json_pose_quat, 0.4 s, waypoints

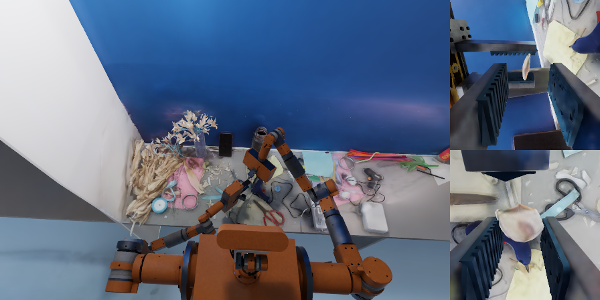R 473 -62 150, -17 16 -97, 70 71 -1, 26. L 437 -29 157, 70 -67 -24, -18 16 -97, 29. Camera -91 47 1273, 55 3 -84, 5 -100 -1
{"right": {"position": [0.473, -0.062, 0.150], "rotation": [0.108, -0.378, -0.919, -0.041], "gripper": 0.026}, "left": {"position": [0.437, -0.029, 0.157], "rotation": [0.240, -0.310, 0.723, -0.569], "gripper": 0.029}}

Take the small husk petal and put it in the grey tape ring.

{"right": {"position": [0.473, -0.062, 0.149], "gripper": 0.000}, "left": {"position": [0.441, -0.033, 0.154], "rotation": [0.240, -0.309, 0.723, -0.570], "gripper": 0.028}}
